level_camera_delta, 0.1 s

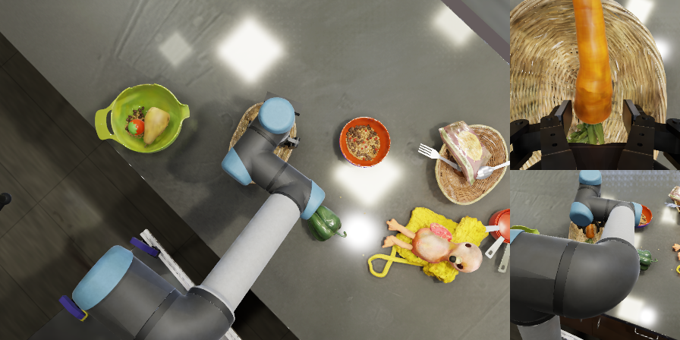R 45 1306 235, 0 100 -1, 94 0 -34, 46. Camera 1367, 0 99 12, 100 0 0

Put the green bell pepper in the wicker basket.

R501477502501500500539
